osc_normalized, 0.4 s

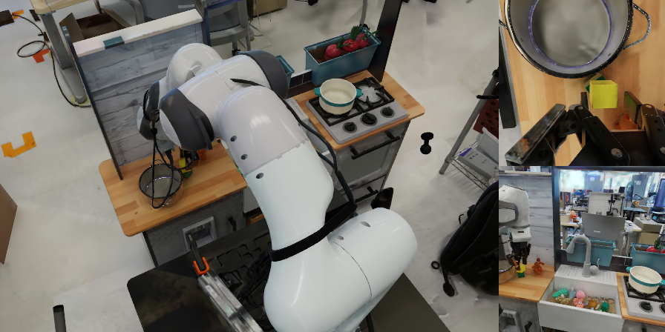R 660 54 63, 3 15 -99, 100 -2 3, 45. Camera -193 242 1140, 55 -26 -79, -43 -90 0

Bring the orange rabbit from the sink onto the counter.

[-0.070, -0.232, 0.317, -0.033, -0.033, 0.225, -0.11]
